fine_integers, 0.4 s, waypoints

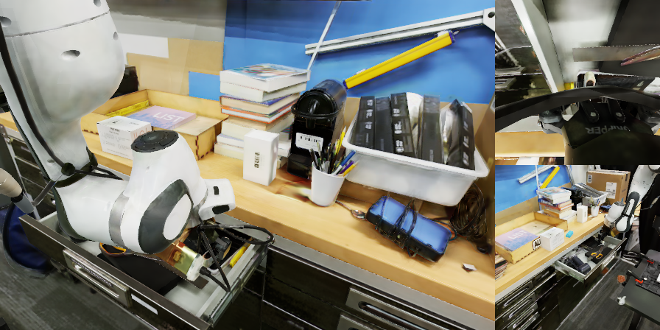R 551 -74 240, 34 -2 -94, 5 100 0, 39. Camera 175 -380 730, 76 45 -47, 52 -85 4
55109,-7378,23980,769,27985,-113,3867

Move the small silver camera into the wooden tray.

54988,-7331,23998,754,27999,-104,3458
